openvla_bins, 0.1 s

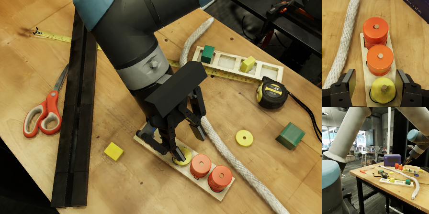R 50 66 487, 45 74 50, -70 64 -31, 46. Camera 538, -1 -46 -89

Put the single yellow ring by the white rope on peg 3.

133 125 130 128 128 128 138
